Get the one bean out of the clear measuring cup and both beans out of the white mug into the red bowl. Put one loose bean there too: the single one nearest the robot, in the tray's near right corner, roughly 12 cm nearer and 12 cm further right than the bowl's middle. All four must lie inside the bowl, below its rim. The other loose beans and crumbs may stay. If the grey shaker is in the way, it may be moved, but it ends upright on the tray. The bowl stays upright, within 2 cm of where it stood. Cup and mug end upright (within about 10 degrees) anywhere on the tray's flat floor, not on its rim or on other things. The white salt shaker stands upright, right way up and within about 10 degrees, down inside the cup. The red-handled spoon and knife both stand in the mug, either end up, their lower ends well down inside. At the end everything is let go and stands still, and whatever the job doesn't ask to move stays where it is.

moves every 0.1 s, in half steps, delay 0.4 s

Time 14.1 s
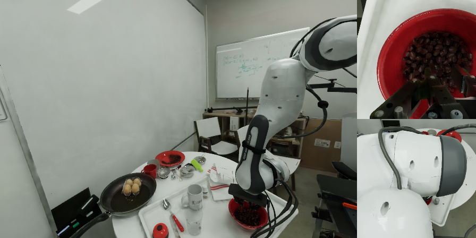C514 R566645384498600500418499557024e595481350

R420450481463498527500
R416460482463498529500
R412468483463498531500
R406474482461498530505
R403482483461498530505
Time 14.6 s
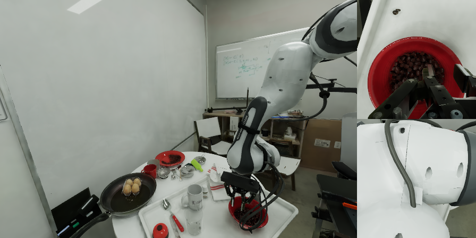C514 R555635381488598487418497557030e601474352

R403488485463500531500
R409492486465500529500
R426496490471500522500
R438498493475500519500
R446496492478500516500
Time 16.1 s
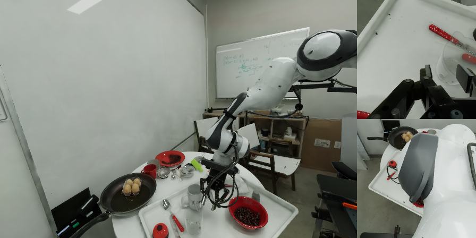C514 R521627375457574449418491557036e610487371

R496496501493502503500
R498494500493502503500
R498492500
R500492500
R500494500
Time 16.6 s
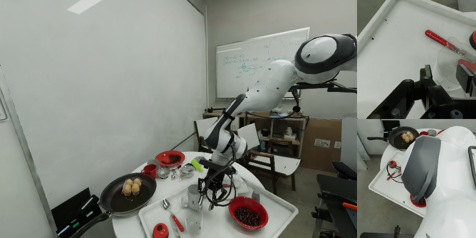C514 R519627375455572447418491556036e610489372

hold
hold
hold
hold
hold
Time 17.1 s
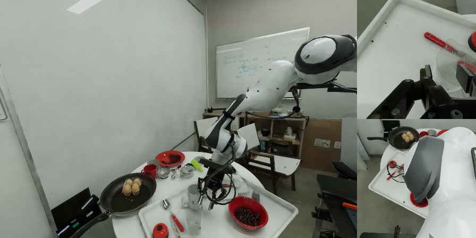C514 R518626375454570445418491557036e610489373

hold
hold
hold
R497510497
R492520490
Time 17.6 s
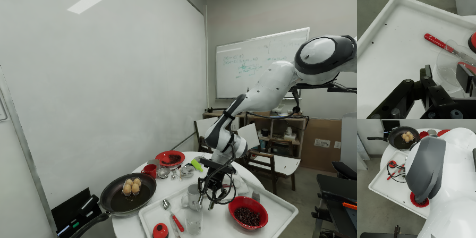C514 R518626375454569445419491557036e610490373

R483534482
R477546475
R473550474
R472552478
R473548484506502499500
R476544489506502499500
R479536493506502499500
R482530496506502499500
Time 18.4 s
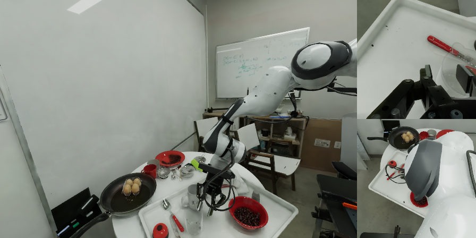C514 R516631371455568443418493557036e608494373

R486522499506502499500
R491514504506502499500
R493510505506502499500
R494508507506502499500
R497508505506502499500
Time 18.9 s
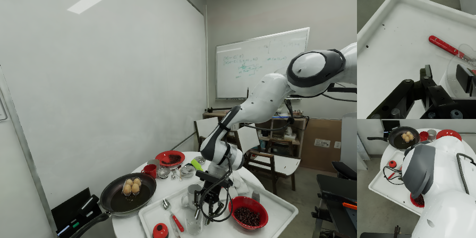C514 R513637367455569443418493556036e605499373

R497508505
R498508502504502499491
R500506500502502500491
R500504500502500500466
R502502500500500500473
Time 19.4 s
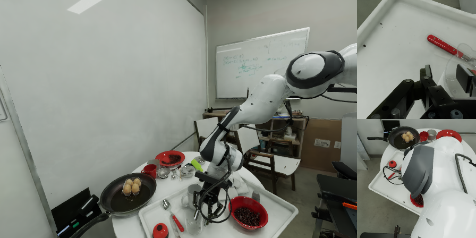C514 R512638367455569444418492557036e605500373

R502498500500500500476
R502498500500500500485
R502498500500500500493
R502498500500500500493
R502488500500500500493
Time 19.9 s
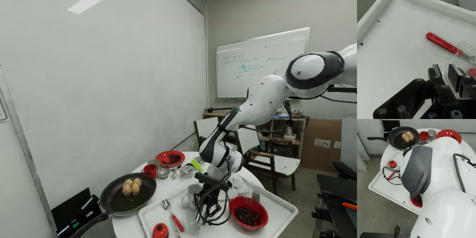C514 R512639367454570445418492557011e604500372

R504478501
R511456494503500497493
R519436490505502495493
R539422482511504488493
R559414474514504481493
R580418470521506470493
R594422471527508463493
R606432476532510458493
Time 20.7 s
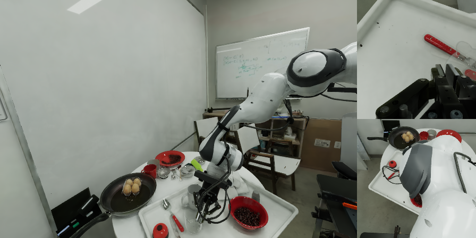C514 R511636368454571447419491557007e604497371

R610438483536510455493
R612446494537510453493
R611450499539510453493
R607456505538512455493
R605462508538512457493
